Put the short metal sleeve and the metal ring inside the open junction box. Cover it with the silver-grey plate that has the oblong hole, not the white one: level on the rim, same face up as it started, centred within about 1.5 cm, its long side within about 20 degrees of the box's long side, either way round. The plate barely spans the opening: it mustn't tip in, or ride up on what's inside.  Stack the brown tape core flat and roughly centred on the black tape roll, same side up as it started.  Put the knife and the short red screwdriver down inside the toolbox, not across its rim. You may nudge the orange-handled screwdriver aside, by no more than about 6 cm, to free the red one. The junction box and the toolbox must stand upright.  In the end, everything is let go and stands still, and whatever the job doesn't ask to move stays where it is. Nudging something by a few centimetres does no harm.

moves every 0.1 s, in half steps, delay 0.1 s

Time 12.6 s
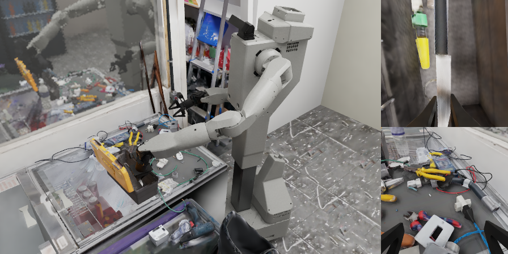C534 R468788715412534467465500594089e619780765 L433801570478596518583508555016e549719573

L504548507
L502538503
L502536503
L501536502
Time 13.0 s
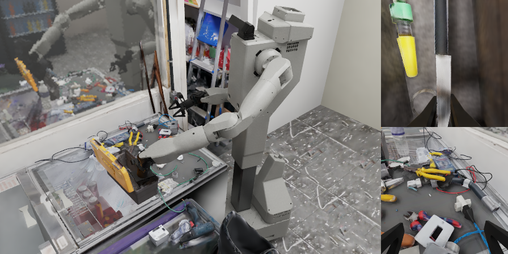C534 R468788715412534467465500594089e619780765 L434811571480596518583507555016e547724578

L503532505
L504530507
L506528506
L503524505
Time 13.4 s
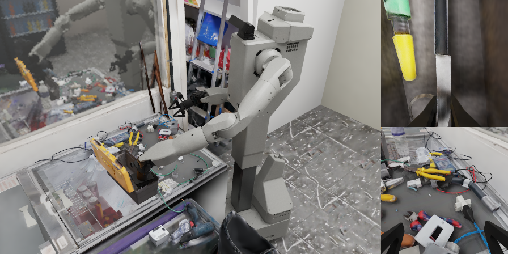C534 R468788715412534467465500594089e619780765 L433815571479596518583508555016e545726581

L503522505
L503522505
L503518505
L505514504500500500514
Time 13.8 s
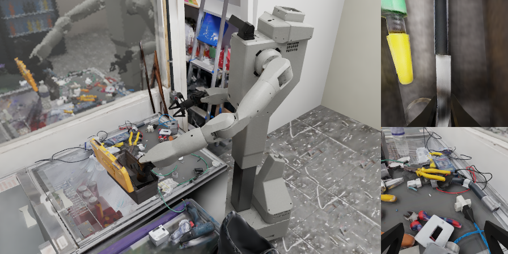C534 R468788715412534467465500594089e619780765 L433818571479596518583508555016e544728582

L504510502500500500513
L504506502502500499511
L505506504
L504506502
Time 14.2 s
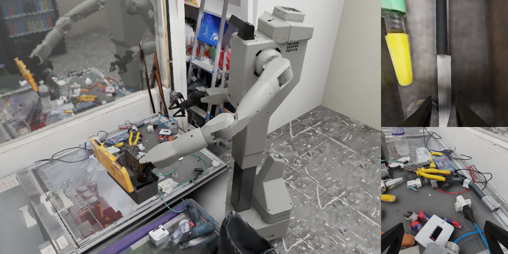C534 R468788715412534467465500594089e619780765 L433819571479596517583508555026e544728583

L504506502
L504506502
L504504502
L501504502
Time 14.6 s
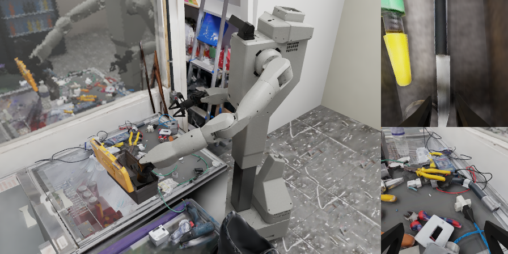C534 R468788715412534467465500594089e619780765 L433819571479596518583508555027e544728583

L500502500
hold
hold
L500482500
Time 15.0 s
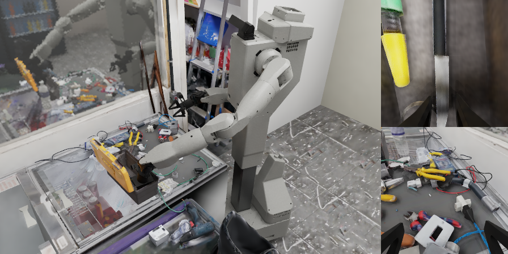C534 R468788715412534467465500594089e619780765 L433820571479596518583508555027e544728583

L500464500
L499422498
L494384487
L493352476
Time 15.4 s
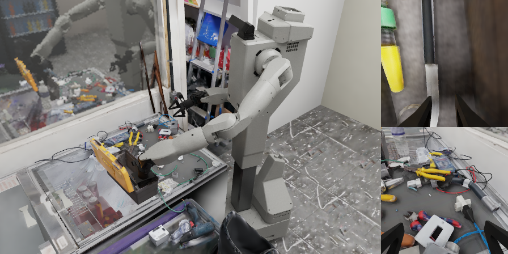C534 R468788715412534467465500594089e619780765 L435814576482596520584505553027e547725579

L491340477496500505500
L517378497484522505508
L542420515474542504508e548458448
L559464527471552502512e552478454
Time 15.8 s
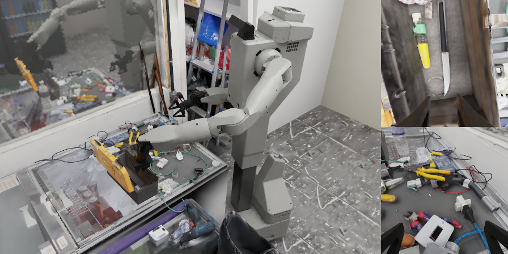C534 R468788715412534467465500594089e619780765 L435786574480597515588511546031e553713568

L567500529472552501509
L570512530471552499513
L563498530471552502509
L551486523470552504512e543498474
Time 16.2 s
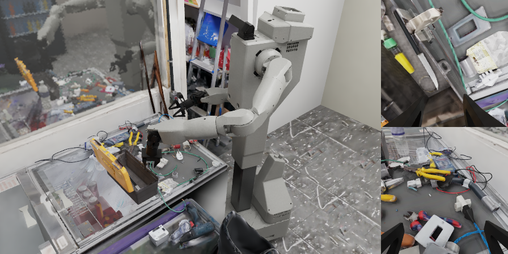C534 R468788715412534467465500594089e619780765 L449788581484599502599515507046e561710560

L547484523471552506508e543508478
L547504523472552503510
L561532524471552499507
L551542514471552499507e536524490
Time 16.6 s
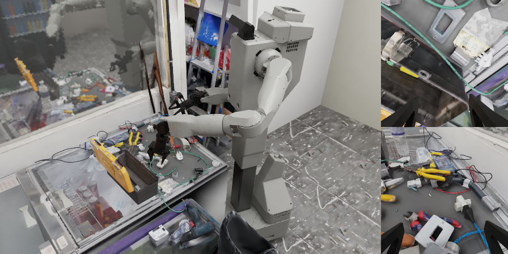C534 R468788715412534467465500594089e619780765 L458786586479597488593516467058e569709556

L533532508472552503505e535536495
L520552497473548502500
L523582488475544497500
L513586487480536498500e516550511
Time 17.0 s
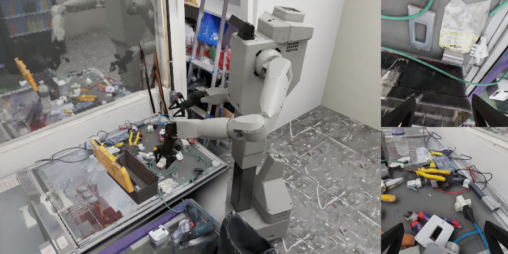C534 R468788715412534467465500594089e619780765 L463794587471593477574507434063e574714555

L497572480484528500500e514558515
L488558484491516501500e509554518
L496556486496506498500
L495536496
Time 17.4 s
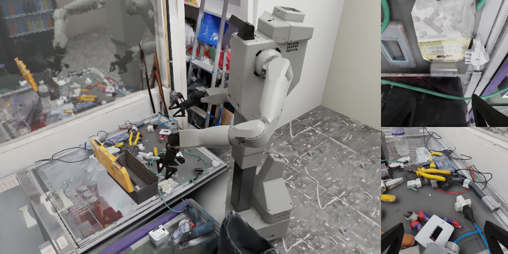C534 R468788715412534467465500594089e619780765 L464807583467591473563500422063e576721557

L491518496
L490508495e501520509
L491504494e502522508
L499508498
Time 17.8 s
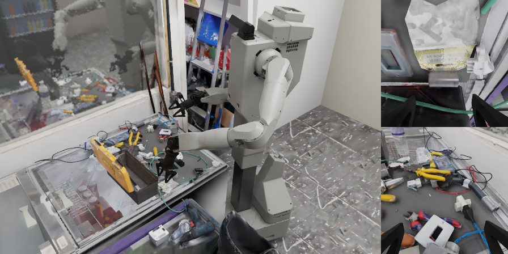C534 R468788715412534467465500594089e619780765 L462810582467591474563500422063e575724559

L509514499
L505508501
hold
hold
